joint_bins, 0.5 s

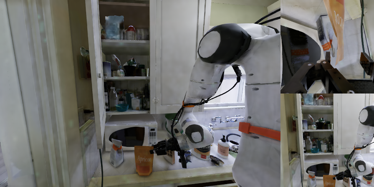R joints -8 4 -14 -161 106 116 -152, 428 34 174, 64 67 -38, -64 74 20, 52. Camera 14 369 593, 85 -51 -11, -52 -86 -1

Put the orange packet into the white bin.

128 128 128 128 128 128 128 161
